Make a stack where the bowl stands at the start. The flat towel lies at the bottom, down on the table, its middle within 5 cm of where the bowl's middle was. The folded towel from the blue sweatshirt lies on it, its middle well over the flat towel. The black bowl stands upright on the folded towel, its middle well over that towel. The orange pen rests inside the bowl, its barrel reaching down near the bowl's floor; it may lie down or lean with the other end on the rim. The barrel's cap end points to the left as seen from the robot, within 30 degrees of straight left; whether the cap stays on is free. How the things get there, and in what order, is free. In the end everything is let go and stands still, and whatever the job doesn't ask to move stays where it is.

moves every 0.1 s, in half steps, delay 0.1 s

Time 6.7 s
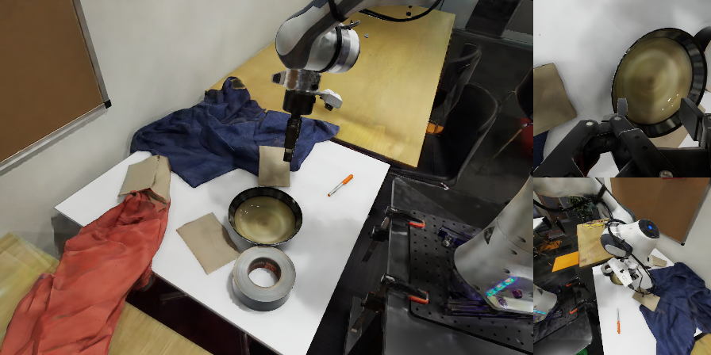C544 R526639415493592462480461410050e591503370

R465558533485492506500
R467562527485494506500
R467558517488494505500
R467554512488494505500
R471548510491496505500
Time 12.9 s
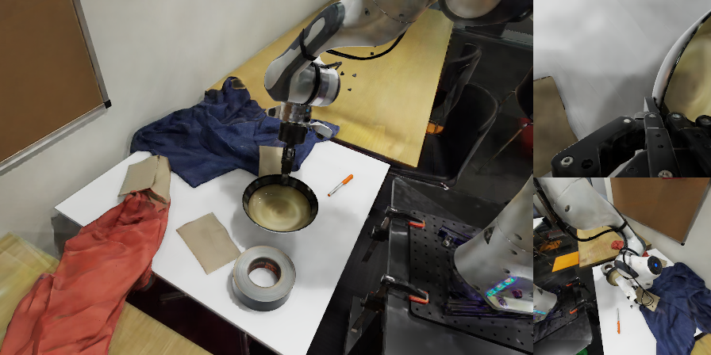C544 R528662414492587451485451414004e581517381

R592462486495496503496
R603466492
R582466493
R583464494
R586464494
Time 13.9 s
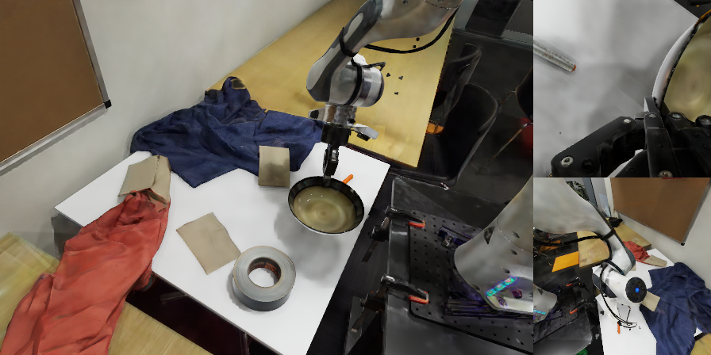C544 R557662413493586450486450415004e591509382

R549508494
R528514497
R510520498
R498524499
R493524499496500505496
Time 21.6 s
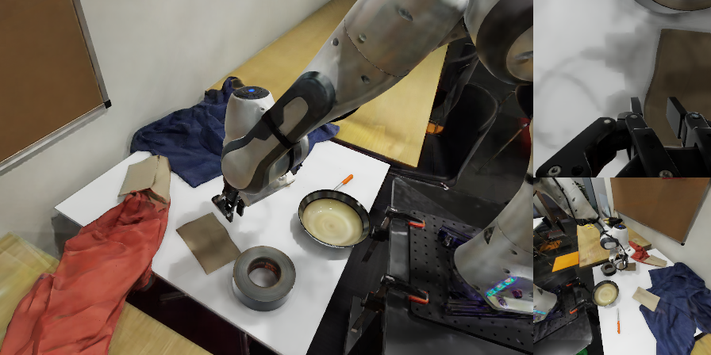C544 R492665385494600497424493435030e568519346

R481540505503508490500
R486536504501506490500
R489536504501506490500
R490534502501506490500
R490534502502504491500
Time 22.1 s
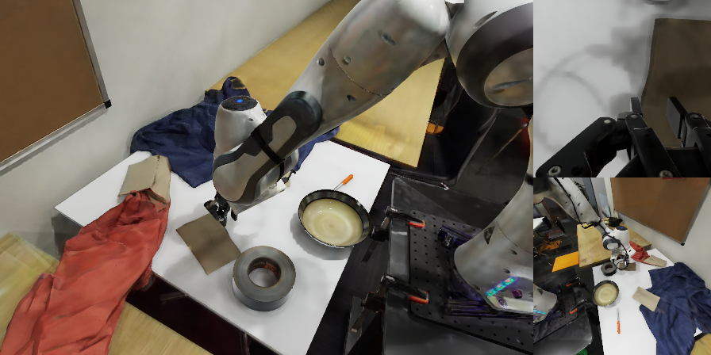C544 R489670385496600499421496439030e564524344

R493532502502504491500
R496526502501502490500
R497522503499502492500
R499518504499500492500
R501516506501500493500
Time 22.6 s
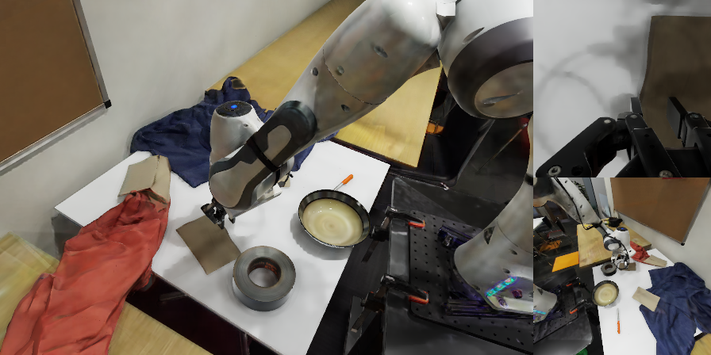C544 R488672385497600500420498440030e563526343

R502516504499500492500
R502516504
R500512503
R499508502
hold
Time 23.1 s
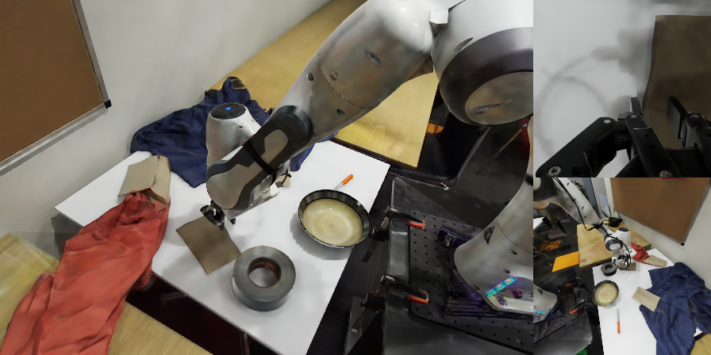C544 R488674385500600500420500440030e562528344

hold
R500496500
R502496501
R503496500
R503496500
R501496498
R501496498
R503496497
R501496496
R501506496
R501516496
R498526496
R500534497
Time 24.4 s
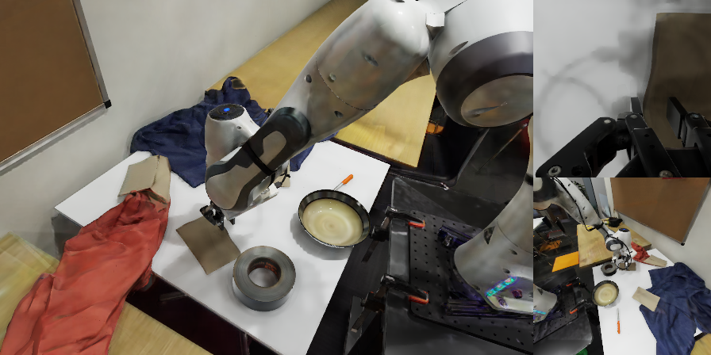C544 R488675385501600500420501440030e561529344

R497540500
R493542502
R489538504
R487534503
R486528504503500505500
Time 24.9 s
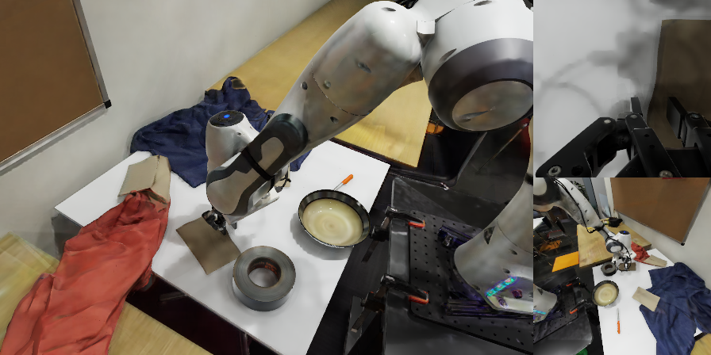C544 R489679385503600499420501440030e560531345

R486526504503500505500
R486522504503500505500
R486520504502500507500
R486518504502500507500
R486518504
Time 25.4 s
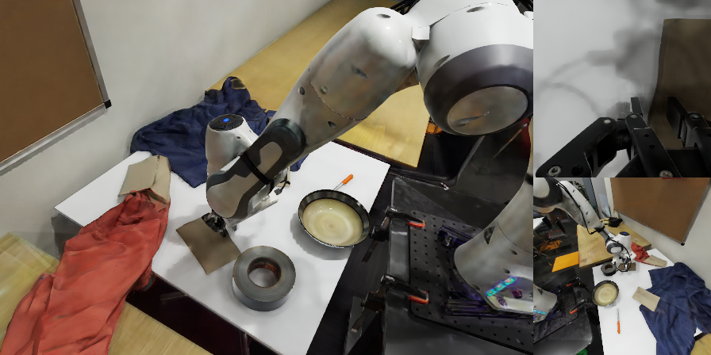C544 R489680385502600499420501440030e560533345

R489516504
R487516503
R490514502502500504470
R493510502500500503470
R494506501499500502472
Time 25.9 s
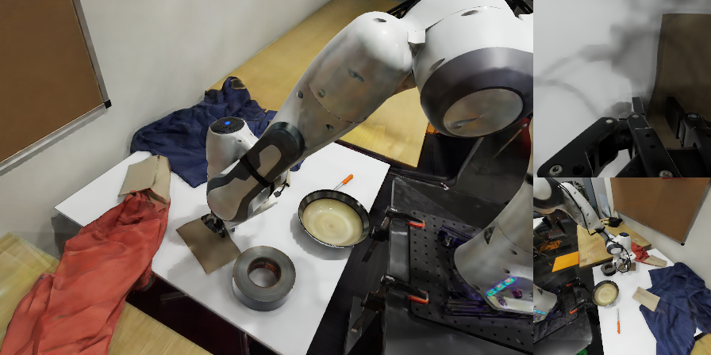C544 R488682385500600500420500440022e559534345

R502506504500500500483
R505506504500500500491
R504506501501498498491
R504506501501498498491
R504504501
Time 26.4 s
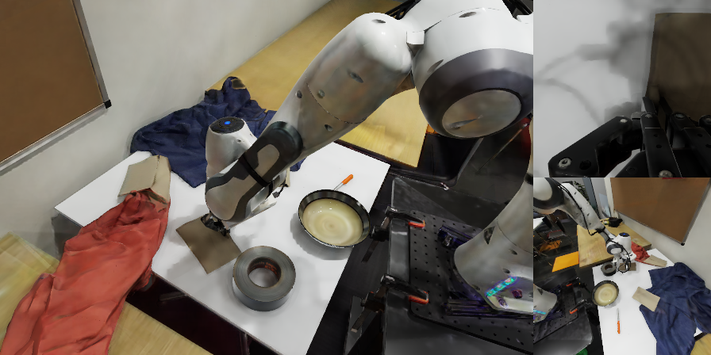C544 R487682385499600500420499440009e559534345

R504504501
R504504501
R504504501
R514486509501502498491
R524468515501506498491
R551462529501508498491
R575456541501512498491
R586452540498512499491
R595452533497512500491
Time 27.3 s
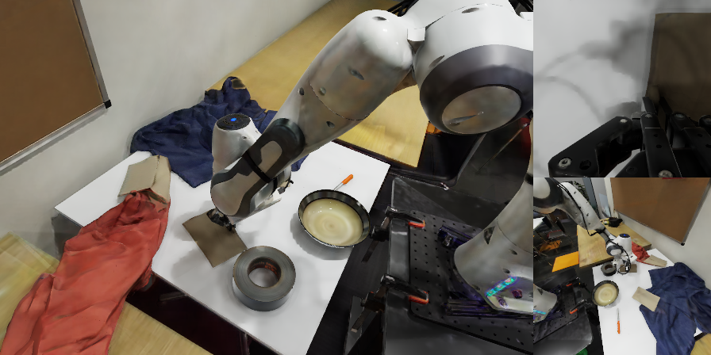C544 R492682390501600501418501443009e560533346

R598452527496512502491
R600452521496512502491
R574454505495510503491
R569458498495510503491
R563462493495508503491
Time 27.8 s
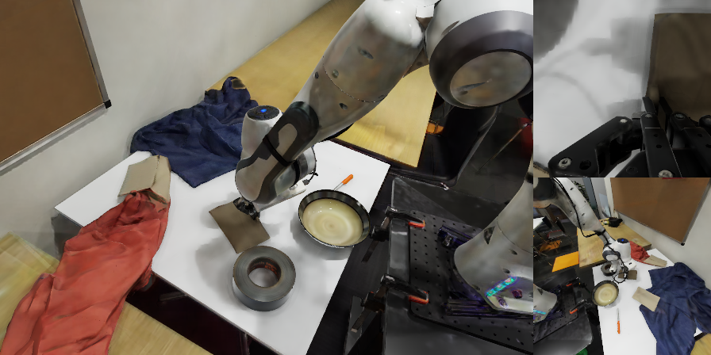C544 R508681399502600502414503449009e563527351

R563466490496508505491
R557466491495508506491
R549466488495506506491
R537468487493504505491
R527468486495504503491
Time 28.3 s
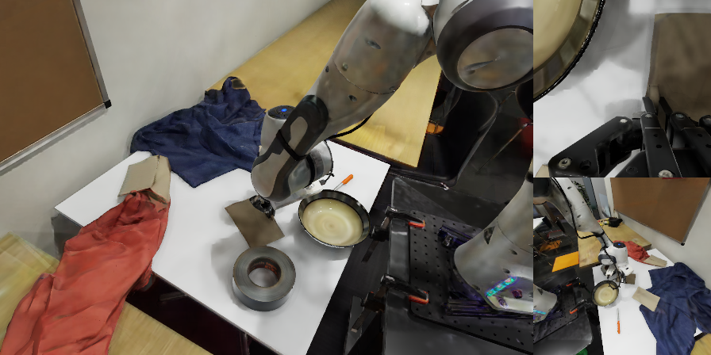C544 R519681402502600502412503452009e565524353

R521470484496504505491
R518472484496504505491
R517474483496504505491
R518476484496504505491
R520478485495502503491
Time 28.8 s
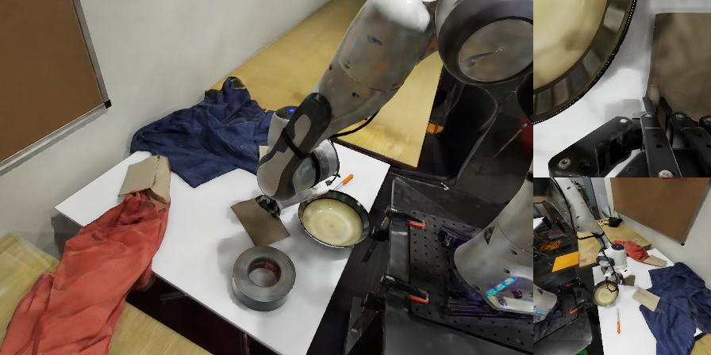C544 R522682402502600502411502454009e566523355

R518476484495502503491
R516476484495502503491
R514476483
R511476483
R510476482
